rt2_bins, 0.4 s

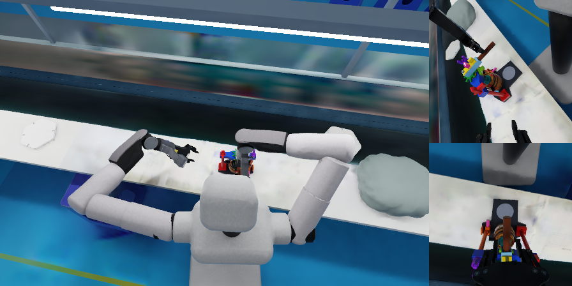R 308 -56 253, 0 0 -100, -1 100 0, 34. L 369 174 256, 8 -67 -74, -71 48 -51, 40. Camera -113 34 1297, 47 3 -88, 2 -100 -2

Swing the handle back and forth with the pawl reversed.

0 128 128 128 128 128 128 136 126 146 125 115 176 182 109
